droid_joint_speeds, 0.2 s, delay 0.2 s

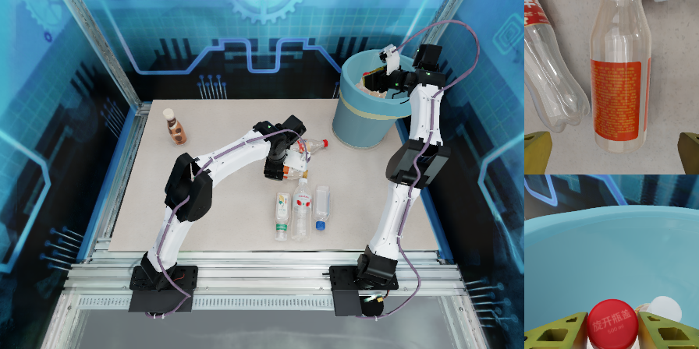R joints -17 141 148 -46 -45 -31, 617 -364 262, 72 53 -44, 60 -80 1, 29. L joints -47 128 115 -58 -8 57, 364 -52 108, 32 -11 -94, -92 21 -33, 80. Camera -116 0 852, 50 0 -86, 0 -100 -1

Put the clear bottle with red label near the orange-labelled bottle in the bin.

[0.00, 0.00, -0.02, -0.01, 0.01, 0.00, 1.00, 0.00, 0.00, 0.00, 0.00, 0.00, 0.00, 0.14]
